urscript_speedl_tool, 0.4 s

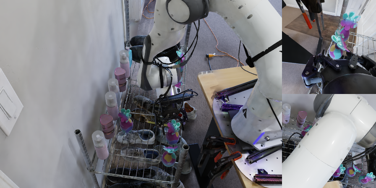R 143 1015 610, 18 69 -70, -97 1 -24, 87. Camera 856, 0 77 64, 100 1 0

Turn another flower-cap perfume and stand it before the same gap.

speedl(in_tool([-0.007, 0.000, 0.025, -0.01, -0.01, 0.01]), a=5)
rq_move(1)
